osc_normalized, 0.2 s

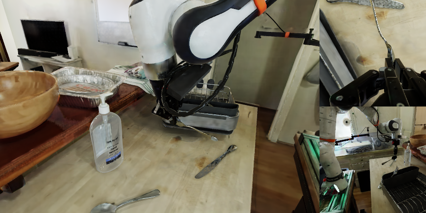R 541 133 179, -16 -27 -95, 27 91 -31, 7. Camera 384 605 480, 36 -81 -46, -91 -42 3

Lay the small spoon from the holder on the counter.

[-0.056, 0.102, -0.119, -0.021, 0.057, -0.026, 1.00]
